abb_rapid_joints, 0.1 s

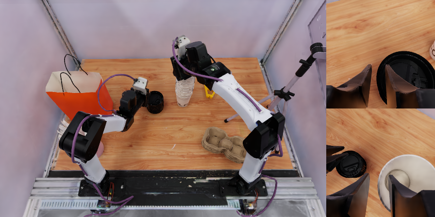R joints 33 103 105 -34 -1 0, 429 -28 279, 71 47 -53, 55 -83 0, 27. L joints -23 98 41 44 0 0, 433 120 113, 90 -38 -23, -39 -92 -1, 20. Camera -166 22 945, 52 2 -85, 0 -100 -2
T_ROB_R: MoveAbsJ [32.9,103.2,104.8,-34.0,-0.6,-0.4], vmax, fine, tool0;
T_ROB_R: g_MoveTo 27.2;
T_ROB_L: MoveAbsJ [-23.2,98.1,40.9,44.4,-0.5,0.3], vmax, fine, tool0;
T_ROB_L: g_MoveTo 20.2;

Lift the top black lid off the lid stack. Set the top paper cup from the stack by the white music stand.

T_ROB_R: MoveAbsJ [33.0,102.7,104.3,-33.2,-0.1,0.0], vmax, fine, tool0;
T_ROB_R: g_MoveTo 26.4;
T_ROB_L: MoveAbsJ [-22.8,98.7,41.2,43.6,0.6,0.1], vmax, fine, tool0;
T_ROB_L: g_MoveTo 20.5;
